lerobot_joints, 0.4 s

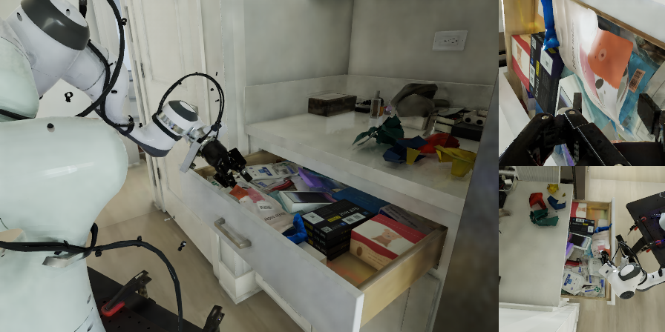R joints 63 60 -50 -96 -6 115 32, 593 52 -83, -7 -79 -60, 12 59 -80, 58. Camera -122 -368 316, 81 45 -38, 48 -88 -3
{"j1.pos": 63.0, "j2.pos": 59.9, "j3.pos": -50.2, "j4.pos": -96.1, "j5.pos": -5.7, "j6.pos": 114.9, "j7.pos": 31.9, "grip.pos": 66}

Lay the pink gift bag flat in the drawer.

{"j1.pos": 63.6, "j2.pos": 58.7, "j3.pos": -50.4, "j4.pos": -92.0, "j5.pos": -5.3, "j6.pos": 110.0, "j7.pos": 31.9, "grip.pos": 53}
